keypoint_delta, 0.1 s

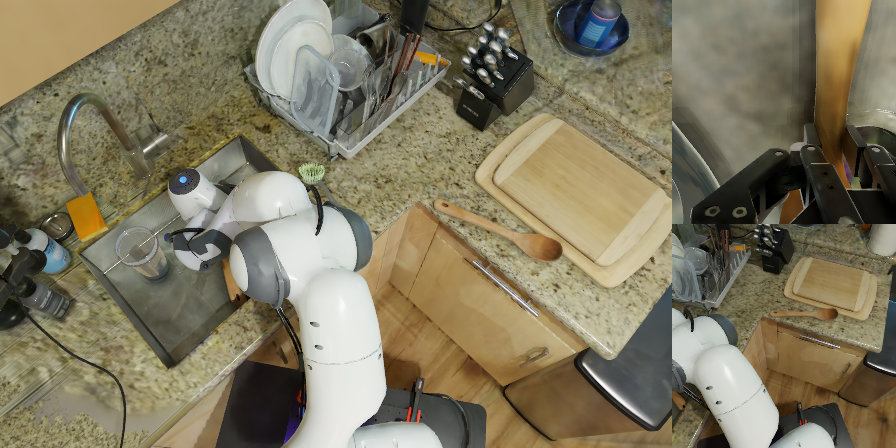R -317 1207 535, 0 100 2, -91 0 -42, 25. Camera 1081, 0 90 44, 100 0 0

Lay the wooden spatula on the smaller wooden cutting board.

R499430486489498485533500508
